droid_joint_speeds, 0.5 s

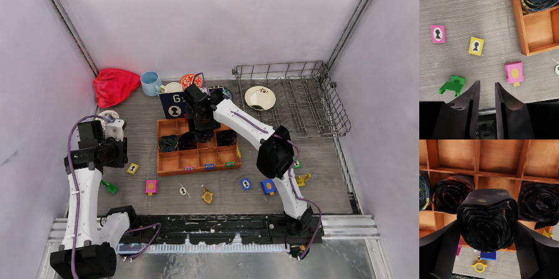R joints 45 126 122 -63 13 32, 359 33 149, 42 11 -90, 20 -98 -3, 64. L joints 9 53 55 -59 11 16, 208 318 193, 56 -9 -82, -16 -99 0, 16. Camera -167 -5 978, 50 1 -87, -1 -100 -2

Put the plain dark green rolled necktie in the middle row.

[-0.02, 0.05, -0.05, 0.03, 0.01, 0.04, 0.33, 0.00, 0.00, 0.00, 0.00, 0.00, 0.00, 0.81]
